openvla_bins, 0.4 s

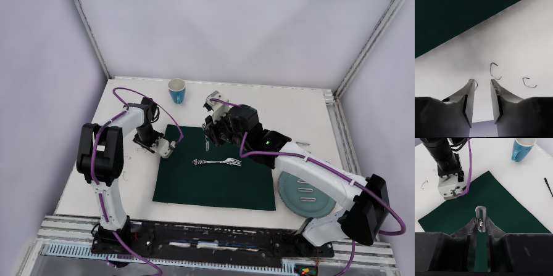R -1 -27 809, -67 -32 68, 69 -60 40, 12. L -255 25 1044, 2 52 85, -53 73 -43, 24. Camera 930, 1 -55 -84

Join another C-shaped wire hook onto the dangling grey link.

128 128 128 128 128 128 15 128 128 128 129 129 128 73
